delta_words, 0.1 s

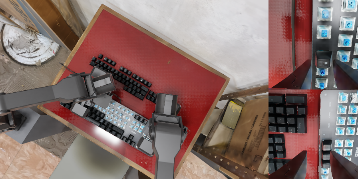R 76 766 -44, 0 100 5, -51 4 -86, 23. L -161 839 73, 2 100 5, -48 6 -88, 21. Camera 890, 0 99 10, 100 0 0

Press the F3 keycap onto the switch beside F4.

R right 0 tipaway 0 open 1 L up 10 tipaway 0 open 1
